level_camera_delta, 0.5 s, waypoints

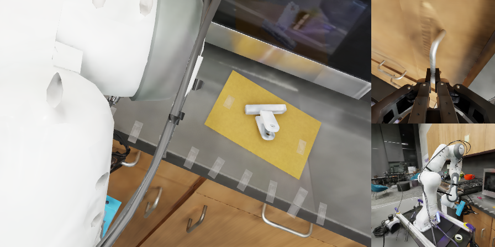R 167 948 383, 65 41 64, 14 -89 43, 9. Camera 1008, 27 86 43, 95 -30 0

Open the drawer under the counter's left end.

R486500443468506505491
